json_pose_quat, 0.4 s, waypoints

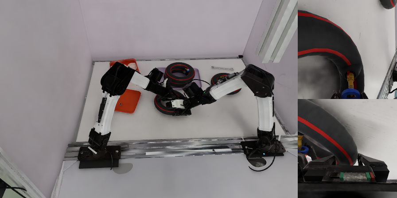R 242 10 30, 23 63 -74, -92 -11 -38, 43. L 319 -2 60, 3 -80 -59, -25 -58 77, 19. Camera -560 187 939, 71 -3 -71, -4 -100 0
{"right": {"position": [0.242, 0.010, 0.030], "rotation": [0.343, -0.736, 0.573, 0.112], "gripper": 0.043}, "left": {"position": [0.319, -0.002, 0.060], "rotation": [0.445, 0.886, -0.107, 0.069], "gripper": 0.019}}

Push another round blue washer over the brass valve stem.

{"right": {"position": [0.238, 0.008, 0.026], "rotation": [0.329, -0.739, 0.576, 0.119], "gripper": 0.032}, "left": {"position": [0.321, -0.012, 0.052], "rotation": [0.442, 0.884, -0.126, 0.086], "gripper": 0.015}}
